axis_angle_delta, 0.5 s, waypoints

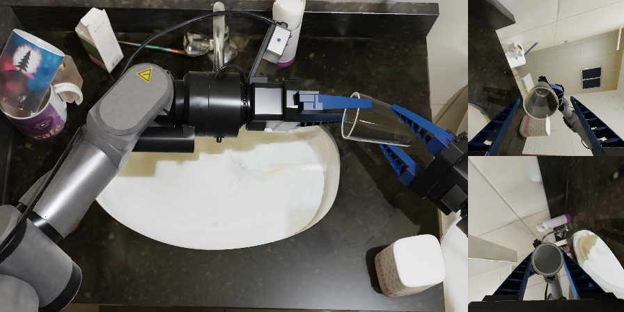R 453 -213 136, 73 68 -5, -25 20 -95, 55. L 464 -154 155, 5 -99 -11, -20 -12 97, 100. Camera 129 -3 984, 31 1 -95, 2 -100 0

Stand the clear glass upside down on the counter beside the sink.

right position: 0.0 0.0 0.2; rotation: 0.27 -0.93 0.24 0.2; gripper: 3.3
left position: 0.0 0.1 -0.3; rotation: 0.99 0.12 0.04 0.5; gripper: 10.1
